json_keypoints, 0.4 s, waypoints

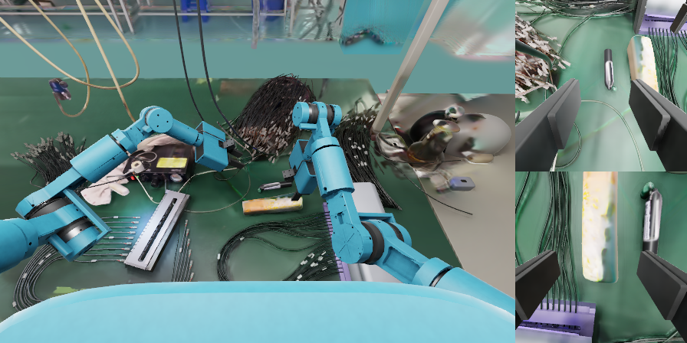R 521 -117 116, -4 21 -98, 99 13 -1, 69. L 599 60 172, 12 -71 -69, -99 -15 -1, 42. Base. Head 0 52. Camera 63 2 788, 62 0 -79, -1 -100 0
{"right": {"points": [526.3, -142.5, 233.2, 477.3, -123.1, 116.6, 565.0, -111.5, 115.3]}, "left": {"points": [584.9, 145.8, 255.6, 568.4, 55.7, 172.1, 629.8, 65.2, 172.8]}, "base": [0.0, 0.0, 0.000], "head": [0.000, 0.906]}

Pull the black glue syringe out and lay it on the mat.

{"right": {"points": [525.7, -145.9, 255.3, 477.5, -127.2, 138.4, 564.8, -115.4, 137.5]}, "left": {"points": [584.6, 146.6, 256.7, 568.3, 55.5, 174.2, 629.9, 65.4, 174.7]}, "head": [0.000, 0.904]}
